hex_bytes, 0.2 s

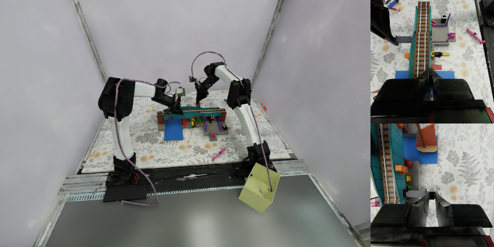R 81 597 873, -70 71 -7, -8 2 100, 15. L -18 585 719, 86 50 8, 8 2 -100, 5. Camera 707, 0 69 73, 100 0 0

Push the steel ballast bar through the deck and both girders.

7F97CB81280F8037ECFFF8008008007FD7FE809FFF
